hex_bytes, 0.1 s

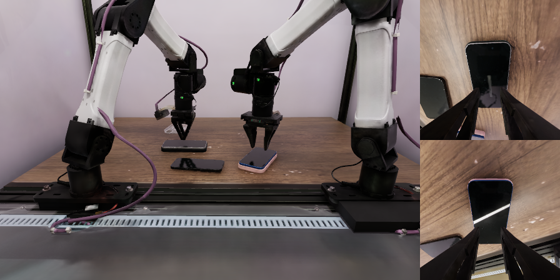R 143 249 691, -2 100 0, 87 1 -50, 33. L -88 255 810, -2 100 0, 8 0 100, 33. Camera 303, 0 32 95, 100 0 0

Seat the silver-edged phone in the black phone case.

800800800800800800A1E800800800800800800A26
